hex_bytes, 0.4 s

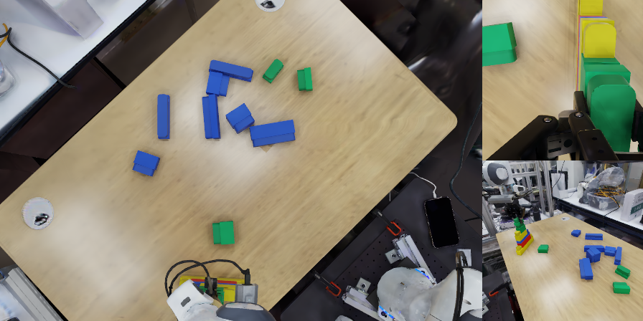R -69 1133 -255, 0 100 1, -6 1 -100, 31. Camera 1339, 0 100 7, 100 0 0

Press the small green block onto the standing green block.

7FB7FF7FA800800800FF6
